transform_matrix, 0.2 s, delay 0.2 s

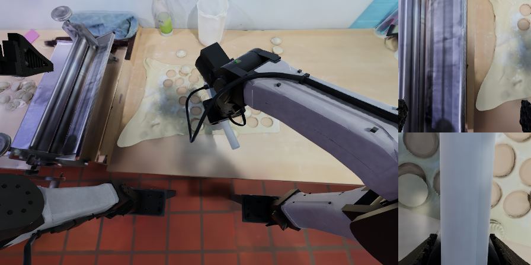R 277 -40 103, 19 5 -98, 37 -93 3, 43. L 271 378 311, 47 -1 -88, 0 -100 2, 94. Camera 54 3 553, 34 4 -94, 5 -100 -3
right matrix: 0.909 0.369 0.192 0.277 0.367 -0.929 0.046 -0.040 0.195 0.029 -0.980 0.103; gripper: 0.043
left matrix: 0.880 0.000 0.475 0.271 0.008 -1.000 -0.014 0.378 0.475 0.016 -0.880 0.311; gripper: 0.094

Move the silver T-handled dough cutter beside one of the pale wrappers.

right matrix: 0.874 0.434 0.218 0.278 0.418 -0.901 0.117 -0.162 0.247 -0.011 -0.969 0.126; gripper: 0.000
left matrix: 0.880 -0.001 0.475 0.270 0.008 -1.000 -0.016 0.378 0.475 0.018 -0.880 0.311
